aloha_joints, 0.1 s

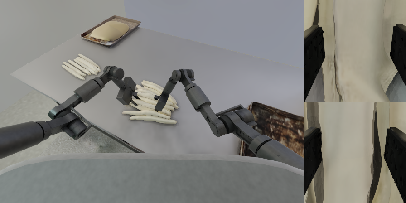R joints 152 -104 -105 -28 21 84 -51, 571 -24 46, 3 27 -96, 94 -34 -7, 42. L joints -131 -97 129 -52 -36 75 71, 626 131 42, 5 -36 -93, -97 21 -14, 44. Torso joints 428. Base. Camera 63 -2 808, 59 2 -81, 1 -100 -1
[-2.281, -1.697, 2.260, -0.911, -0.627, 1.302, 1.241, 0.47, 2.658, -1.818, -1.836, -0.486, 0.371, 1.469, -0.885, 0.45, 0.428, 0.000, 0.000, 0.000]

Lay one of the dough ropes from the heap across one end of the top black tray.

[-2.285, -1.695, 2.285, -0.904, -0.646, 1.286, 1.237, 0.45, 2.659, -1.819, -1.837, -0.480, 0.371, 1.463, -0.886, 0.44, 0.428, 0.000, 0.000, 0.000]
